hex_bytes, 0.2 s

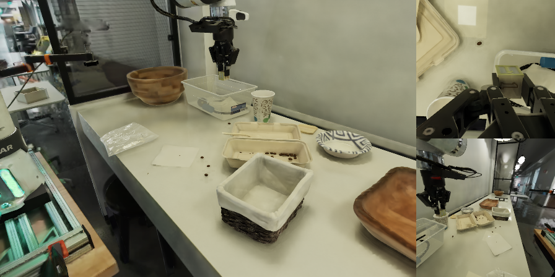R 48 210 955, 0 100 0, -64 0 77, 30. Camera 413, -2 45 89, 100 5 0

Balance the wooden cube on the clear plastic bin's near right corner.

81D8228D28037F77FCFFA
